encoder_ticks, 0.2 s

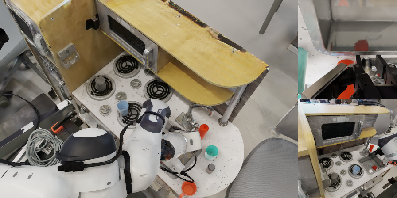R joints -49 77 35 -99 22 197 -75, 655 -191 22, 55 10 -83, -11 99 4, 30. Camera 236 -397 1149, 33 35 -88, 72 -69 0
1485,2926,2449,921,2303,4290,1193,30

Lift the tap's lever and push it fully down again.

1471,2888,2452,864,2305,4323,1188,59
